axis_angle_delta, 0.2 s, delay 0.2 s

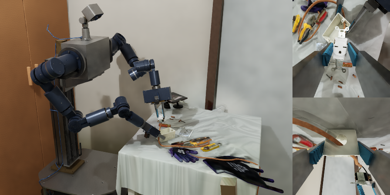R 503 -95 33, 46 61 -65, -80 60 0, 61. L 482 -17 127, 25 -21 -95, -97 -11 -23, 31. Camera 994 -1677 871, -32 88 -34, 94 34 0

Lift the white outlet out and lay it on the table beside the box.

right position: 0.0 -0.4 -0.1; rotation: -0.01 0.01 -1.00 2.1; gripper: 4.9
left position: -0.1 -0.4 0.0; rotation: 0.03 -1.00 0.01 1.1; gripper: 2.1
